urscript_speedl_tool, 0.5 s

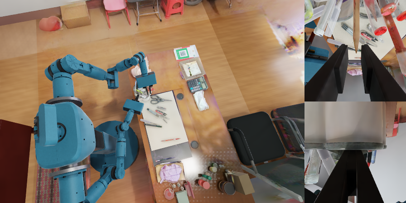R -113 1266 457, 25 37 89, -96 0 27, 0. L -23 1203 466, 17 80 -58, 96 -1 27, 15. Camera 1362, 0 95 31, 100 0 0

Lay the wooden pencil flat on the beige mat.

speedl(in_tool([0.000, 0.000, 0.000, 0.00, 0.00, 0.00]), a=5) # right
rq_move(255) # right
speedl(in_tool([0.014, 0.001, 0.007, -0.01, -0.01, 0.01]), a=5) # left
rq_move(255) # left
